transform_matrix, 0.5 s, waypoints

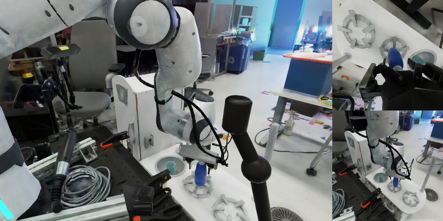R 613 0 92, 7 5 -100, -54 84 0, 77. Camera 126 -460 677, 51 75 -42, 83 -56 0
matrix: -0.838 -0.542 0.072 0.613 -0.539 0.841 0.049 0.000 -0.087 0.002 -0.996 0.092; gripper: 0.077

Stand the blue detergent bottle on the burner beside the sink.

matrix: -0.838 -0.541 0.071 0.605 -0.539 0.841 0.050 -0.003 -0.087 0.004 -0.996 0.186; gripper: 0.087
